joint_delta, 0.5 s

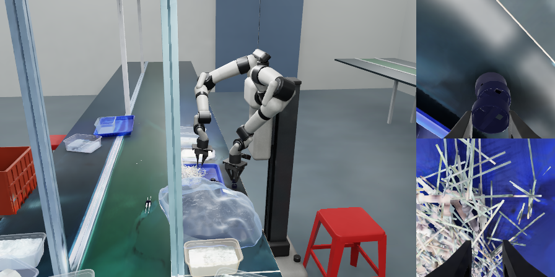R joints -71 3 -93 -94 -115 -66 -7, 310 76 68, 14 -1 -99, -99 0 -14, 19. L joints -63 91 -112 -133 -48 7 -43, 159 240 50, 1 0 -100, -70 71 -1, 24. Camera 449 1797 833, -10 -93 -34, -99 10 0

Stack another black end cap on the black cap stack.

R496478481522511523494501 L513484500512496513510494
